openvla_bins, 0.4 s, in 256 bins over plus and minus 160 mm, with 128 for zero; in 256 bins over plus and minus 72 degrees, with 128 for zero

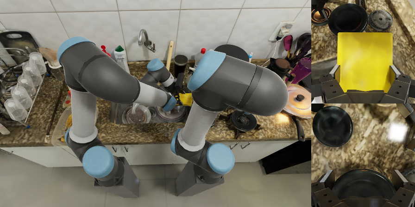R 342 -7 1088, 7 51 86, 21 83 -51, 83. L 158 -30 1040, 57 57 59, -29 82 -50, 65. Camera 998, 0 -52 -85

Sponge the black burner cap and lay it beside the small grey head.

128 139 146 128 127 128 255 128 128 128 128 128 128 77
